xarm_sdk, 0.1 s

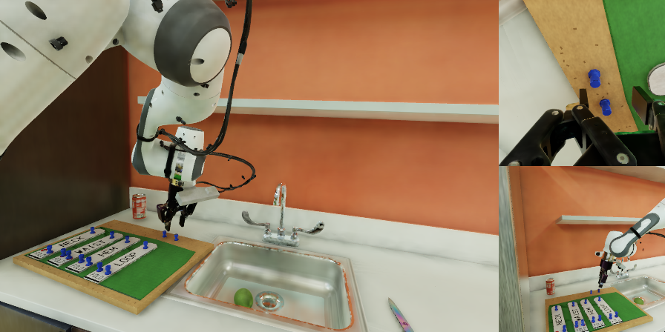R 603 87 190, 13 24 -96, -90 43 -1, 45. Camera -78 -368 532, 95 28 -16, 29 -96 5
arm.set_servo_cartesian([603.2, 87.5, 190.1, -179.2, 15.5, -115.0])
arm.set_gripper_position(461)

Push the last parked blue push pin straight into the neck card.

arm.set_servo_cartesian([615.3, 88.2, 190.4, -179.7, 3.2, -116.5])
arm.set_gripper_position(463)
